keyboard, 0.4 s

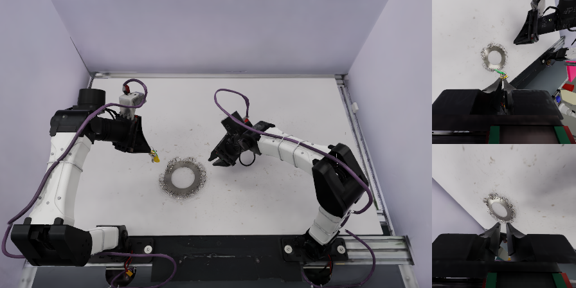R -5 843 448, -42 87 26, 71 50 -49, 12. L -199 692 408, 61 71 35, 77 -42 -48, 3. Camera 946, 0 86 52, 100 0 0

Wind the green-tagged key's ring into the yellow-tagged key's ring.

R> a8 f8 w2 e1 j1 x1 L> a7 r6 s7 k9 q13 l5 x3
